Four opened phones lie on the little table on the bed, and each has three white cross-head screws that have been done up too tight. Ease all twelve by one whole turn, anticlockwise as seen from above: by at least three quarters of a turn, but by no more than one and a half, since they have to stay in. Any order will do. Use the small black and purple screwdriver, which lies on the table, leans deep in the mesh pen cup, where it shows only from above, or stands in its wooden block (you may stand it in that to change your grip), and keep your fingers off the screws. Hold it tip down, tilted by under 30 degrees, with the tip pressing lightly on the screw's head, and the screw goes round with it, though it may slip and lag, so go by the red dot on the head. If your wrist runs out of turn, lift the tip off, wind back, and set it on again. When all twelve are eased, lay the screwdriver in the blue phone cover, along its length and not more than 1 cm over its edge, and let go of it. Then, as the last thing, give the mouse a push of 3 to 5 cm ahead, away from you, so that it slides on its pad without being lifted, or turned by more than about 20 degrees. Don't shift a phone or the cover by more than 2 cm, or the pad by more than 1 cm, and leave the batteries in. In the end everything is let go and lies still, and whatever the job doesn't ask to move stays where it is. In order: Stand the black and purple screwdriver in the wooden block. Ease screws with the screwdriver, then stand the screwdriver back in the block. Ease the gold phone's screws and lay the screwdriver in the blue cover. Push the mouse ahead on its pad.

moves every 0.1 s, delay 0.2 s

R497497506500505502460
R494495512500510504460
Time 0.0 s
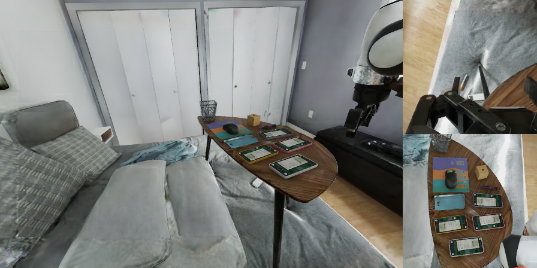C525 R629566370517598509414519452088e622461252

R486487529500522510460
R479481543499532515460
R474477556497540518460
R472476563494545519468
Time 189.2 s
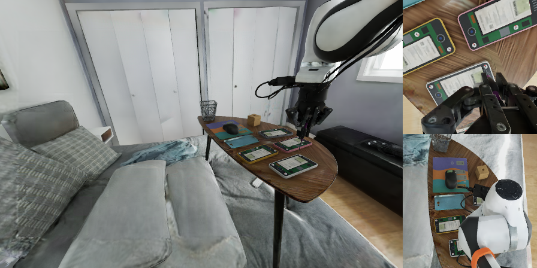C525 R583565369501600501599499488018e624458263

R487489478499578502490
R489490477499581502490
R490491477500582502490
R491491477500582501490
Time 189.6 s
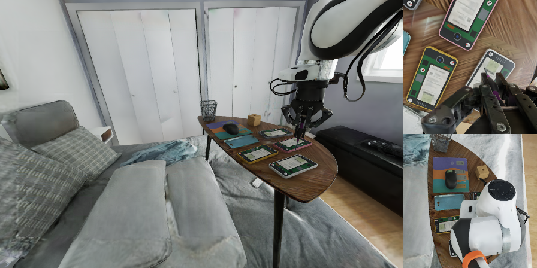C525 R578564366501600501563500423018e620459260

R490491476500582501490
R490491476500582501490
R490491477500583501490
R491492478500582501490
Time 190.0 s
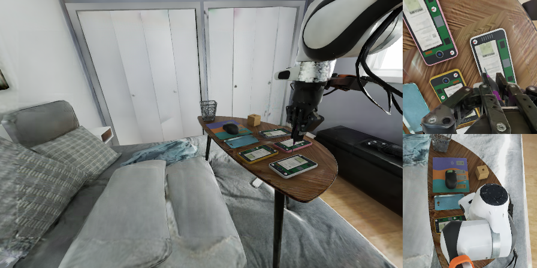C525 R573564361500600500486500401018e614460254

R492492478500582501490
R492493478500582501490
R492493478500582500490
R492493478500582500490
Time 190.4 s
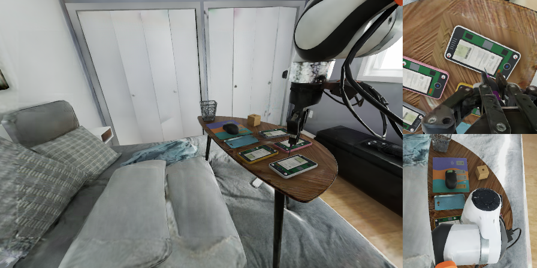C525 R569565357499600500417500445018e606463248

R491494479500581500490
R491494479500581500490
R491495479500581499490e455543457
R491496480500582499490e454548458
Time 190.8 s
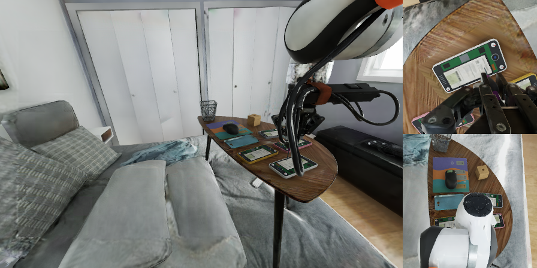C525 R564565352499600500403499525018e597469240

R491496481500582499490
R490496481500581499490
R493494486501557499490
R496493490501533499490
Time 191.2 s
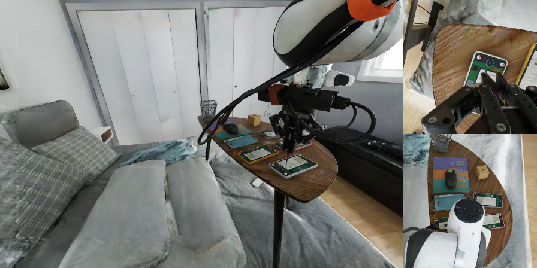C525 R561566347499600499454500589018e588478232

R498493493501515500490
R498494494500507501490
R498495494499504502490
R498496494498502502490
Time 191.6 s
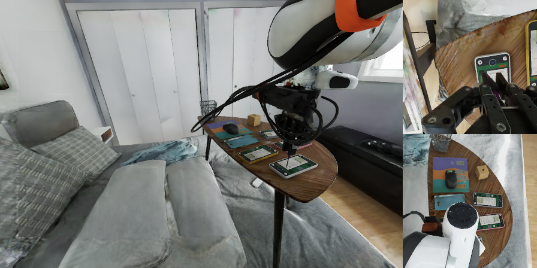C525 R560565346501600502479498598018e583484228

R499497496
R499497497
R498497499
R498498500
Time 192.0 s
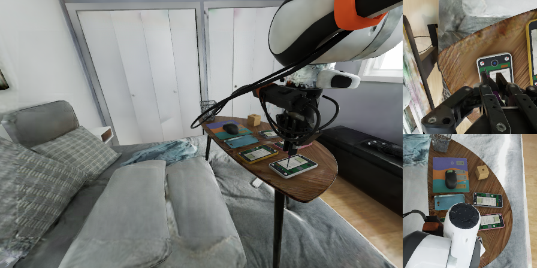C525 R560565345499600500482500598018e582486227

hold
hold
hold
hold
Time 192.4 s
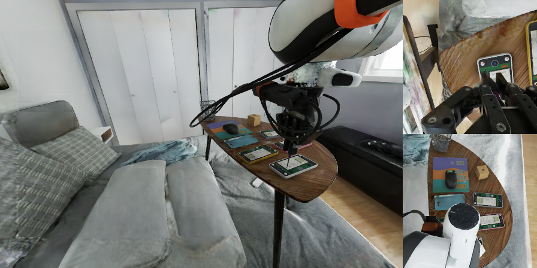C525 R560564345499600501481499598018e581487226

hold
hold
hold
R499500499e503498500
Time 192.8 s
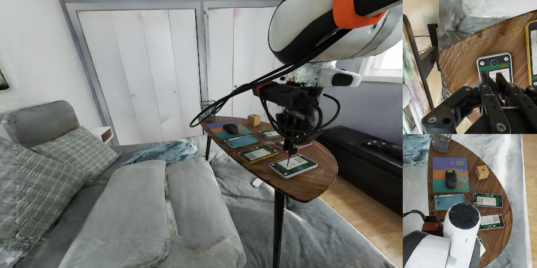C525 R560564345499600501481499598018e582487226

R499497499500502500490e509494500
R499492498501505501490e518489499
R499488496501508501490e530483499
R500483495501511502490e544476500
R501482494501513502490e556469503
R501483496501515503490e566464509
R501487498501517503490e571461516
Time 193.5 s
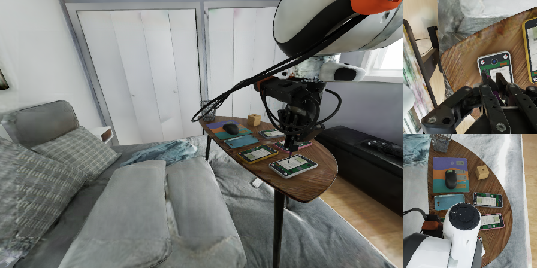C525 R560560343498600502489498599018e588484226

R502494500500519504490e574461524
R502501502499520503490e574462532
R502508504498520502490e571464539
R500514505498520501490e566466546
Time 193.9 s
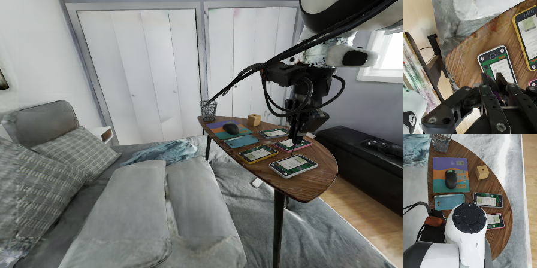C525 R561554343496600504507497600018e605476229

R498519506498520501490e560470550
R496524506498520500490e554473553
R495528505498518499490e546477554
R493530504498517499490e538481554
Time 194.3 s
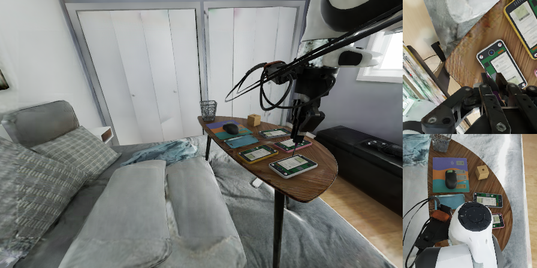C525 R562556344496600502526499596018e621468239

R492530503499515498490e530484551
R492529503499513498490e523487546
R492526502500511498490e517490540
R492523502501509499490e513493533
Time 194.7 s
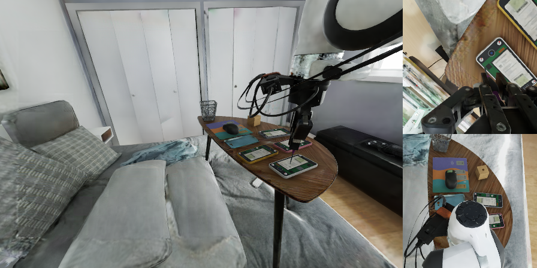C525 R561562345498600500541501591018e631463252

R493518501502506499490e510495524
R494513500502503500490e507497516
R495509500
R495507500
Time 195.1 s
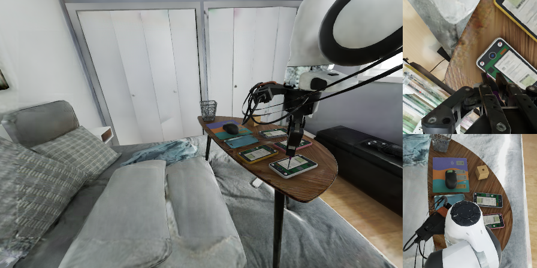C525 R561567345500600499548501588018e633461259

R496506501
R495506500
R496506499
R497505499
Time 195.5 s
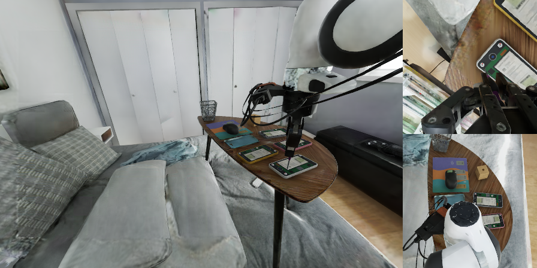C525 R560567346500600500548500587018e634461260

R499502500
hold
hold
hold
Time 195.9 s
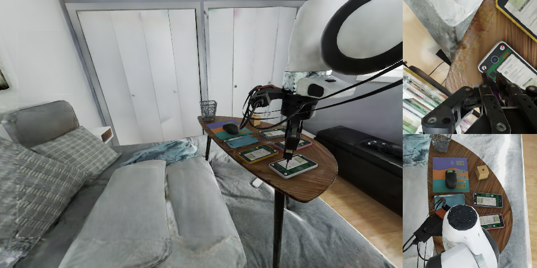C525 R559569345499600501548500588018e635461261

R501501500e498499501
R501504499499500499490e497499503
R502505499e496498504
R501505499e496498504
R501503500
hold
R501502500
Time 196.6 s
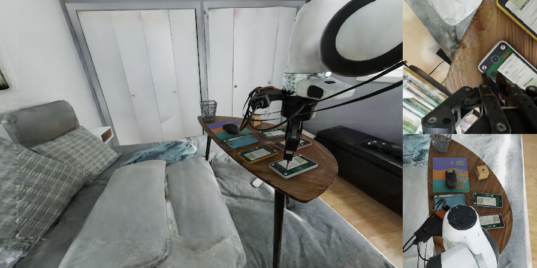C525 R560569345500600500548500588018e635460261

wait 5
R501502499e498499502
R502502498e499500500
R502502497e499500500
R502502497e499500500
R502502497
R502502497
R502502497
R502502497
R502502497
R502502497
R502502497
R502502497
R502502497e499500500
R502502497499499499490e499500500
R502502497499498499490e499500500
R502502497499496499490e499500500
R502502497499493499490e499500500
R502502497499491499490e499500500
R502502497499489499490e499500500
R502502497499487499490e499500500
R502502497499486499490e499500500
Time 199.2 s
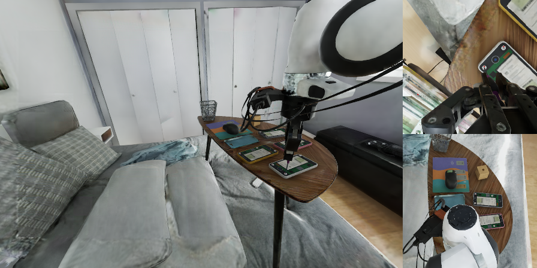C525 R559569345500600500544500590018e635460261

R502502497499484499490e499500500
R502502497499483499490e499500500
R502502497499481499490e499500500
R502502497499480499490e499500500
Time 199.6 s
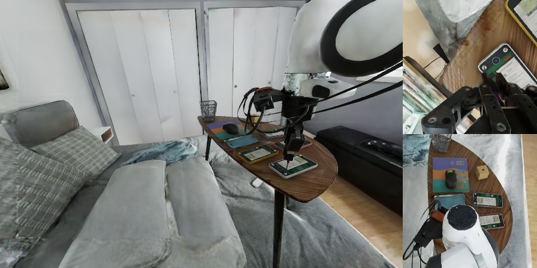C525 R559569345500600500532500595018e635460261

R502502497499479499490e499500500
R502502497499477499490e499500500
R502502497499476499490e499500500
R502502497499475499490e499500500
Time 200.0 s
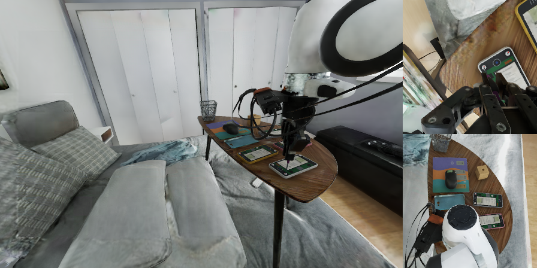C525 R559569345500600500514500599018e635460261

R502502497499474499490e499500500
R502502497499472499490e499500500
R502502497499471499490e499500500
R502502497499470499490e499500500
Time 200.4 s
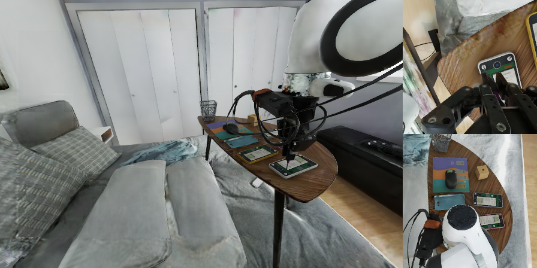C525 R559569345500600500490500599018e635460261

R502502497499470499490e499500500
R502502497499469499490e499500500
R502502497499468499490e499500500
R502502497499467499490e499500500
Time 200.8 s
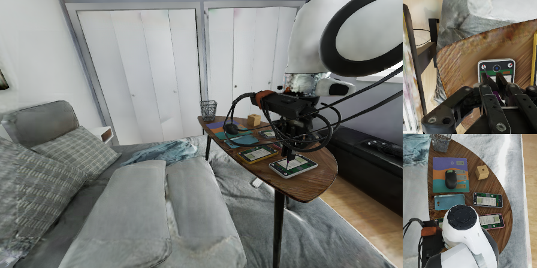C525 R559569345500600500462500593018e635460261

R502502497499466499490e499500500
R502502497499465499490e499500500
R503502497499464499490e499500500
R503502497499464499490e499500500
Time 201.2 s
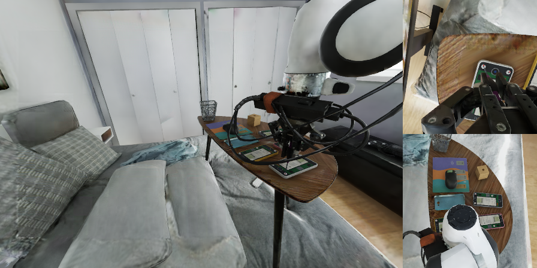C525 R559569344500600499435501576018e635460261

R503502498499463500490e499500500
R503502498499463500490e499500500
R503502498499462500490e499500500
R503502498499462500490e499500500
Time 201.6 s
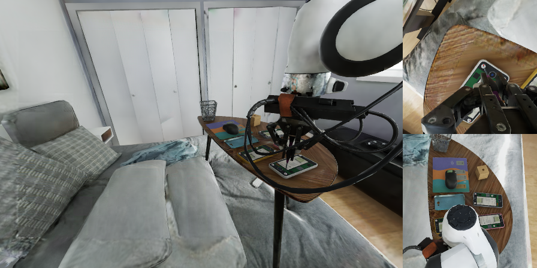C525 R560569344500600499413501549018e635460261

R503502498499461500490e499500500
R503502498499461500490e499500500
R503502498499461500490e499500500
R503502498499461500490e499500500
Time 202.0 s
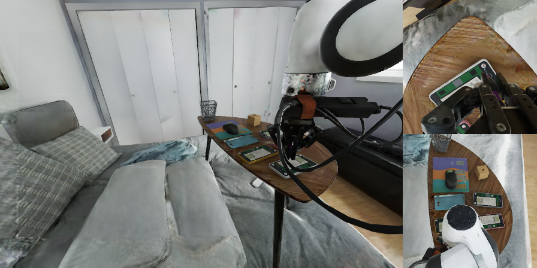C525 R560569344501600499401501513018e635460261

R503502498499460500490e499500500
R503502498499460500490e499500500
R503502498499460500490e499500500
R503502498499459500490e499500500
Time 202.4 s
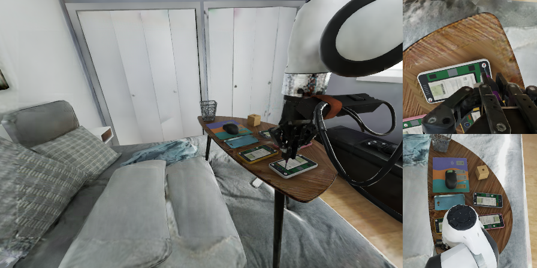C525 R560569344501600500403501475018e635460261

R503502498499459500490e499500500
R503502499499459500490e499500500
R502500500499459500490e499500499
R502500500499459500490e499500499
